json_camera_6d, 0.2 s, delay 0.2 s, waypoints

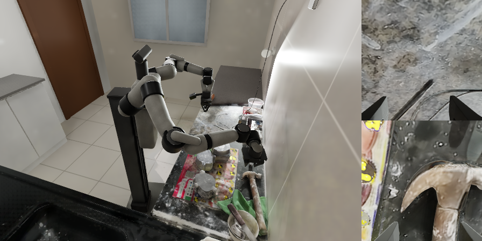R 337 214 926, 3 73 68, 100 3 -8, 41. L 165 -78 1279, 0 83 56, 10 -56 82, 42. Base. Camera 803, 0 -83 -56
{"right": {"position": [0.337, 0.214, 0.926], "rotation": [0.081, -0.679, 0.730, 0.996, 0.032, -0.081], "gripper": 0.041}, "left": {"position": [0.165, -0.078, 1.279], "rotation": [-0.995, -0.058, 0.082, 0.101, -0.557, 0.824], "gripper": 0.042}, "base": [0.000, 0.000, 0.000]}

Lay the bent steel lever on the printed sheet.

{"right": {"position": [0.357, 0.191, 0.968], "rotation": [0.175, -0.689, 0.703, 0.984, 0.101, -0.146], "gripper": 0.041}, "left": {"position": [0.165, -0.078, 1.279], "rotation": [-0.995, -0.062, 0.076, 0.097, -0.552, 0.828], "gripper": 0.042}, "base": [0.000, 0.000, 0.000]}
